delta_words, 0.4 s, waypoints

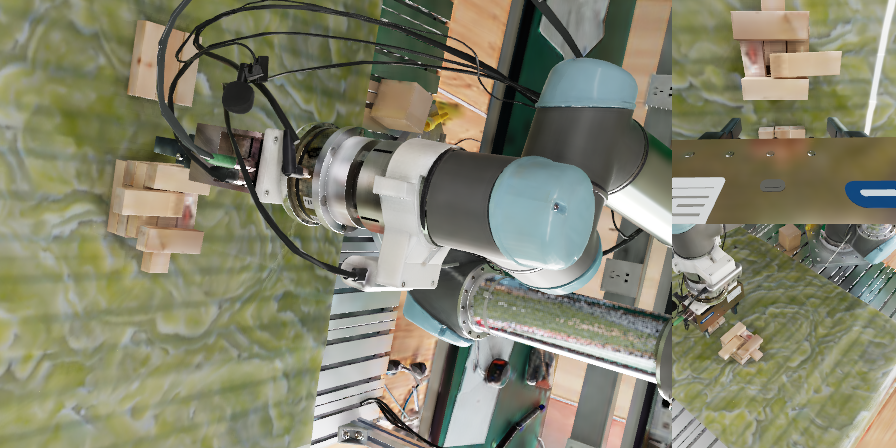R 489 551 -166, 0 100 0, -95 0 32, 90. Camera 640, 75 59 -32, 62 -79 0

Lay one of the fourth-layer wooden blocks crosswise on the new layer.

R left 1 down 5 near 27 tipaway 0 open 1
